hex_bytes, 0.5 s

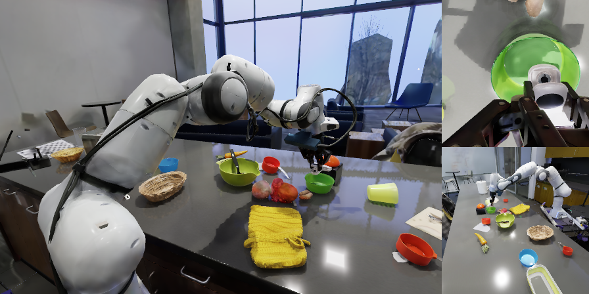R 375 391 816, 20 97 11, -55 2 84, 32. Camera 504, -2 33 95, 100 6 0

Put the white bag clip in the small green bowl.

7F87EF80E7FE80080BFFF
